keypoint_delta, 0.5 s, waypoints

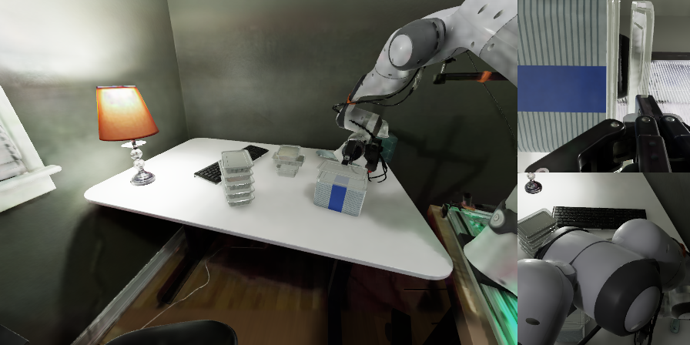R 310 289 647, -54 3 -84, -2 -100 -2, 2. Camera 414, 0 45 89, 100 0 0

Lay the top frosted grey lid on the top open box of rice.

R460406533422549608415559605
